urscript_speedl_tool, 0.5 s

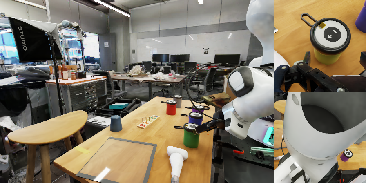R 291 326 587, -33 70 64, 89 1 45, 82. Camera 426, 0 23 97, 100 1 0

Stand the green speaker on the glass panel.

speedl(in_tool([0.001, -0.001, 0.057, 0.00, 0.00, 0.00]), a=5)
rq_move(0)
